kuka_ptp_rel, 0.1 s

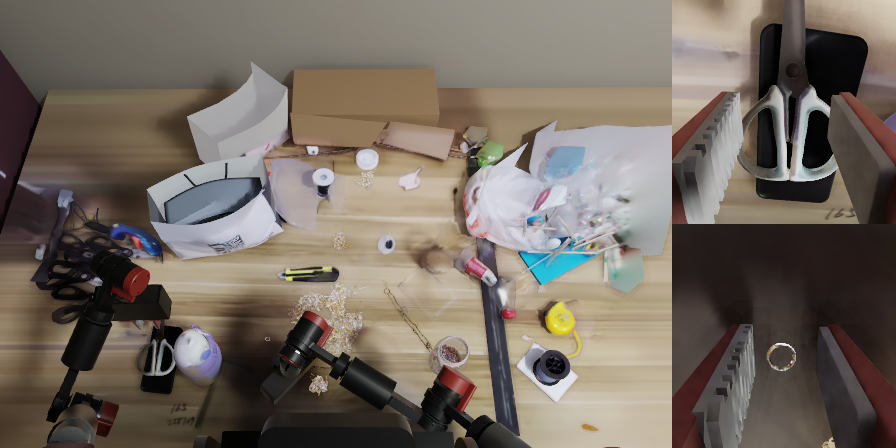R joints 142 -125 -142 -41 23 90 12, 273 116 21, 8 10 -99, 73 -68 -1, 23. L joints -111 -69 110 -106 -31 121 -30, 384 444 96, -7 1 -100, 3 -100 -1, 33. Camera -25 -7 1328, 48 1 -88, 0 -100 -1

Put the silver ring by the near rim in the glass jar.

R: PTP_REL {A1 0.00, A2 -0.03, A3 -0.03, A4 0.33, A5 0.01, A6 -0.28, A7 -0.07}
R: GRIP(21.5)
L: GRIP(34.3)
